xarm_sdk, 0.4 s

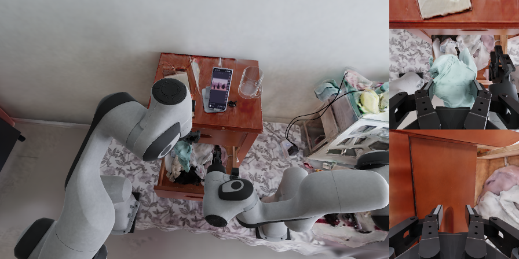R 171 -73 271, 89 -6 -45, -45 2 -89, 35. L 123 74 469, 14 -1 -99, -7 -100 0, 56. Camera -192 24 1133, 48 0 -88, 4 -100 2
right.set_servo_cartesian([170.8, -73.5, 271.5, -116.8, -0.4, -93.8])
right.set_gripper_position(353)
left.set_servo_cartesian([123.0, 74.0, 469.0, 180.0, -7.8, -3.8])
left.set_gripper_position(563)

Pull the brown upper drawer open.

right.set_servo_cartesian([200.7, -34.2, 245.1, -112.6, -0.1, -93.3])
right.set_gripper_position(354)
left.set_servo_cartesian([123.1, 74.3, 469.2, 180.0, -7.8, -3.8])
left.set_gripper_position(177)
